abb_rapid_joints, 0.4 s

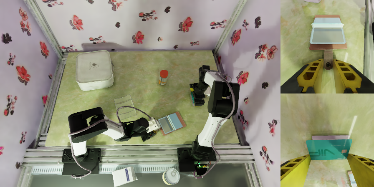R joints -9 111 72 -51 -4 78, 342 -348 29, 2 6 -100, -100 -7 -2, 84. L joints -72 106 35 31 -1 -1, 140 -84 13, 27 -71 -65, -94 -35 0, 20. Camera -170 0 972, 50 -1 -87, -1 -100 0
T_ROB_R: MoveAbsJ [-9.4,111.0,71.9,-50.6,-3.7,77.6], vmax, fine, tool0;
T_ROB_R: g_MoveTo 84.3;
T_ROB_L: MoveAbsJ [-72.1,106.5,35.4,30.6,-0.9,-0.8], vmax, fine, tool0;
T_ROB_L: g_MoveTo 20.0;

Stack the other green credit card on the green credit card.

T_ROB_R: MoveAbsJ [-9.4,112.5,70.8,-49.0,-3.4,77.7], vmax, fine, tool0;
T_ROB_R: g_MoveTo 80.2;
T_ROB_L: g_MoveTo 16.1;
